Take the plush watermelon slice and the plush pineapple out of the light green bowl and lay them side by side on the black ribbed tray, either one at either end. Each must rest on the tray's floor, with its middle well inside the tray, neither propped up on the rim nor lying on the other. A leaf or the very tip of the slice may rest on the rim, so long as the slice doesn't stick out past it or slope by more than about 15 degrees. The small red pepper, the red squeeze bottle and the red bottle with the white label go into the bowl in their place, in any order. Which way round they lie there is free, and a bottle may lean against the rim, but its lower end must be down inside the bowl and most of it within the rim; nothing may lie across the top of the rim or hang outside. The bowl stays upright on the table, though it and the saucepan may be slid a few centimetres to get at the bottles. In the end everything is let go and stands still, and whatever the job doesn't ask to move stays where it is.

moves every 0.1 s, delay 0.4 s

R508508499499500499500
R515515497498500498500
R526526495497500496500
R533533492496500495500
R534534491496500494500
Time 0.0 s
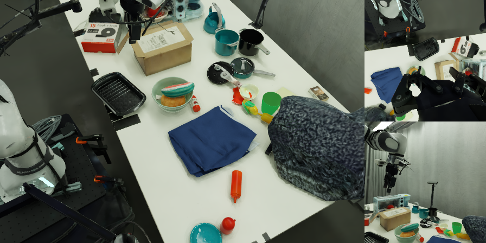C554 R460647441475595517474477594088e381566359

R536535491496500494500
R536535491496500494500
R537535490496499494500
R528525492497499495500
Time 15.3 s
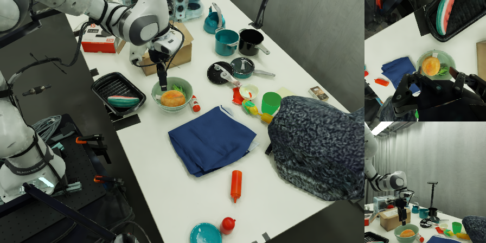C554 R488702436505599486488515598088e409573377

R509510499498497503500
R509510499498497503500
R509509499498497503500
R508506500499497503500
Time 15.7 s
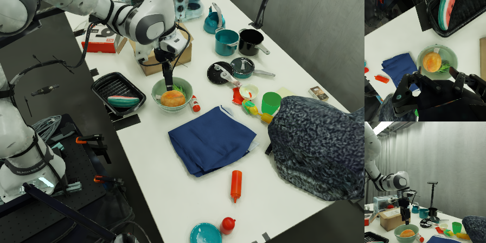C554 R491703435505599485487516598088e411575379

R507504501499497503500
R506502501499497502500
R505502501499497502500
R504501500499497502500
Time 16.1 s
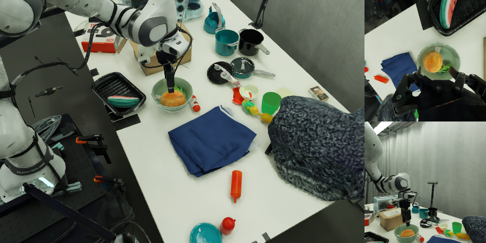C554 R493705435504598483487517598088e413576380

R503501500499497503500
R503501500499498503500
R502501500
R500501502
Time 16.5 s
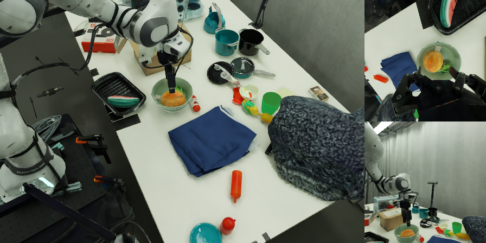C554 R493706435505598483486517597088e414576380

R498501502
R497500502
R497499502
R497499501
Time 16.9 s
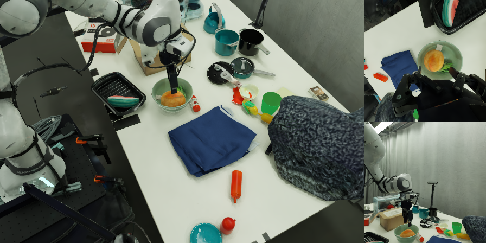C554 R495706434503598482484519597088e415577381

R498499500
hold
hold
hold
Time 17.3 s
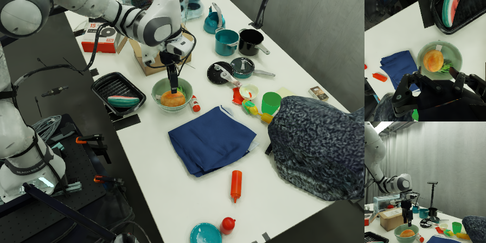C554 R494706435503598482483519597088e416577381

hold
hold
R499509499
R499518498
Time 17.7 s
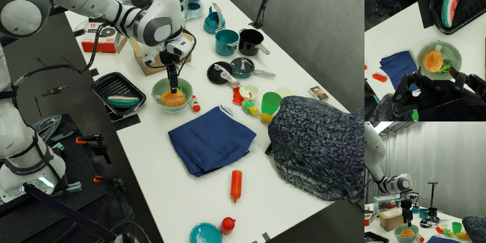C554 R494706435502598482484518597088e416577381

R499530496
R501539495
R503542495
R505540494
R506534495500500497500
R507528495500500496500
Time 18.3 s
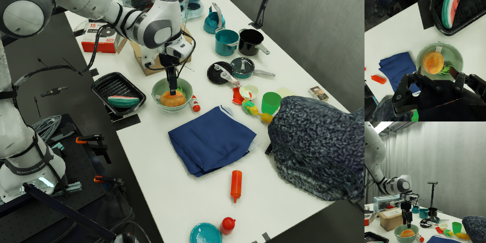C554 R493710434501598482484518597088e417578382

R507520496500500496500
R506515496500500496500
R505510497499500496500
R505507497499500496500
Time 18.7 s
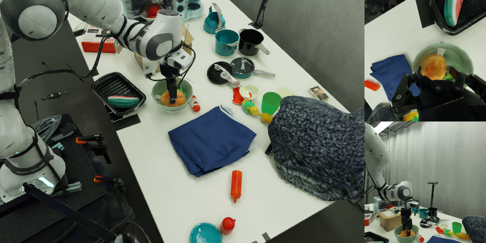C554 R493720433499598483484517597088e422581384

R505506497499500496500
R505506498500500496500
R505506498500500496460
R505506497499500496460
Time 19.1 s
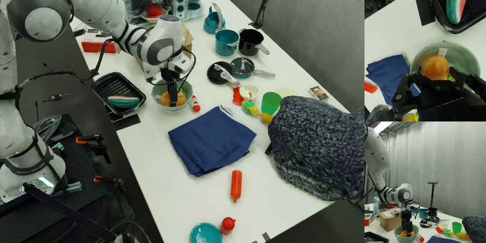C554 R493723433499599483483517597088e423583385

R503506497499501497460
R501505498499501498460
R500505498500501499460
R499504499500500500460
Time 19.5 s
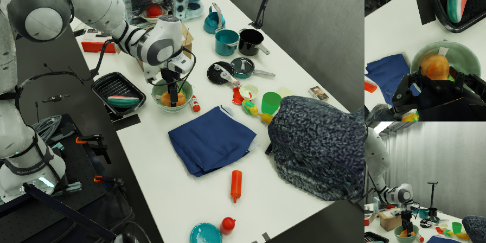C554 R494724433501599483483517597076e423583385

R499504499500500500460
R499504499
R499504499
R499504499
